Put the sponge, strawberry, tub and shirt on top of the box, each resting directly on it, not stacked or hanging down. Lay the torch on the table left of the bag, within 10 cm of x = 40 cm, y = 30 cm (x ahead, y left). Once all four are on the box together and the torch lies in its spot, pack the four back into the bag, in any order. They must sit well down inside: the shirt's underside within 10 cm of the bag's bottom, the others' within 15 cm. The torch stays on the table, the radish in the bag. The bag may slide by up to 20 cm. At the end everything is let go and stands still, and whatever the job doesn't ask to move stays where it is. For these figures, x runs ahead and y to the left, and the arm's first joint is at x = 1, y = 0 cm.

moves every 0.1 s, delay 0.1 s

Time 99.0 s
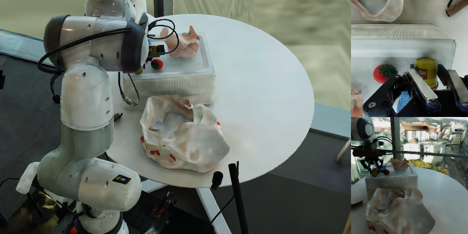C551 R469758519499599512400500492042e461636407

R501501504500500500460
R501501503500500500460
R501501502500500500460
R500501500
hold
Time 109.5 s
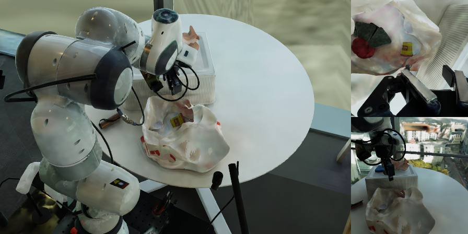C551 R500746482504598518456486588060e456625376

R494491535496474497500
R494495541496474497500
R493499545496473497500
R492502549496473497500
R491504550495473497500
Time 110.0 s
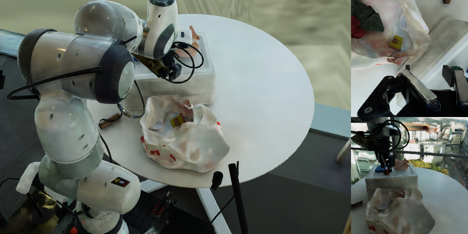C551 R495741491502599517429489570060e457625380

R491504551495473497500
R491504552495473497500
R493504550496474497505
R496505546496477497505
R498505540496481497500
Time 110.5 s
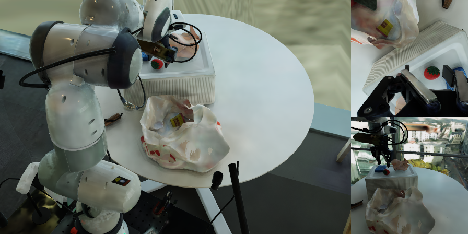C551 R489739505499599515410493543063e459628390

R502506530497487497500
R503506526497489497500
R503506523497490497500
R502505522497491498500
R502505522497491498500
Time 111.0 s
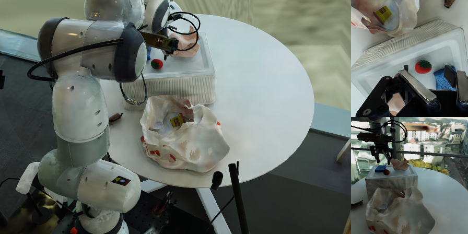C551 R487739513498599513404494529065e461631396

R502505521497492498500
R502506520498492497500
R502506520498493497500
R503506517498494497500
R504506515498496498500
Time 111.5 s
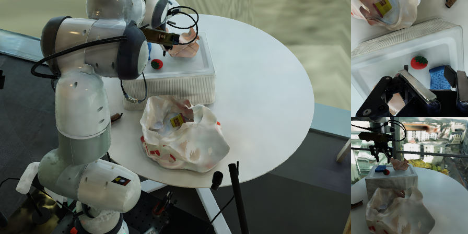C551 R486739517498599512402495520065e461632399

R505507512498497498500
R506507511498498498500
R506507510498499498500
R506506510498499498500
R505506509
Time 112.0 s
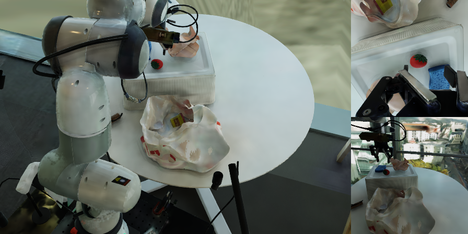C551 R486739518498599512402496518065e462633401

R503504507
R502502504
hold
R501498499
R500498498
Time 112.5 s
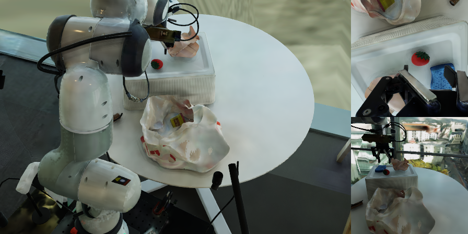C551 R487741521499599510401497516065e463635404

R500498497
R500499497
R500499497
R500499497
R500499497
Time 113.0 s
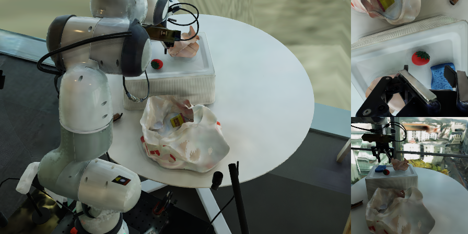C551 R487741521499599510402497517065e463635404

R500499497
R499499497
R499499497
R499499497
R499500497
R500500497
R500501498
hold
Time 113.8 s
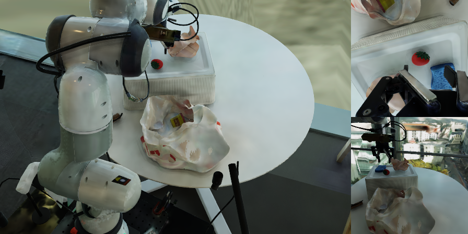C551 R487740520499599510402497517065e463634404

hold
hold
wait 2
R500506502500506501500
R500512503500512501500
R500517504500517502500
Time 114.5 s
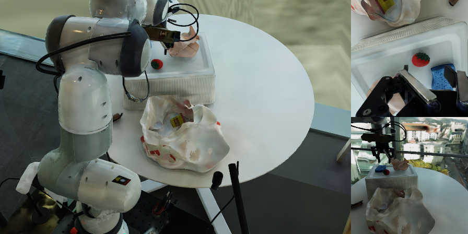C551 R487741519499600510402497520065e463634404

R500522506500519502500
R500528509501516502500
R500532511501513502500
R500530511501509501500
R500527511501505501500
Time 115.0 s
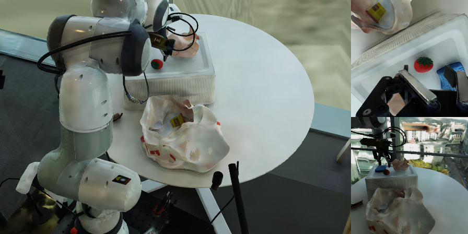C551 R487747519499600509408496539065e463635405

R500523510
R500519510
R500517509
R500516509
R500516509
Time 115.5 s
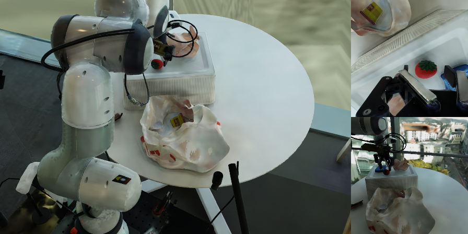C551 R487754520499600509409496542065e464638408

R500516509
R500516509
R500513509
R500510508
R500507508
